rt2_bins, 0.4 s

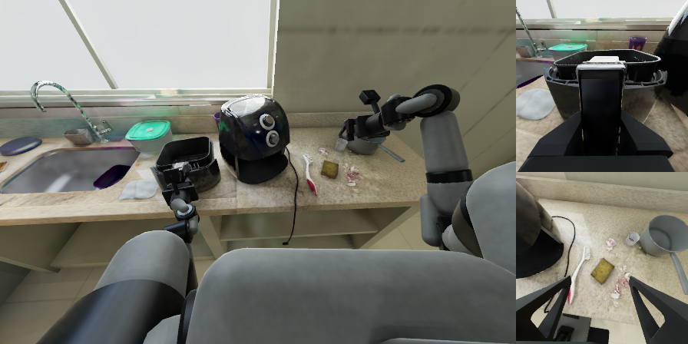R 566 -275 226, 65 12 -75, 19 -98 0, 89. L 469 347 72, 94 27 -18, 28 -96 0, 29. Base. Camera 62 62 541, 70 0 -71, 1 -100 1

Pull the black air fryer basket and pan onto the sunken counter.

0 128 128 128 128 128 128 2 128 128 128 128 128 128 255 128 143 124
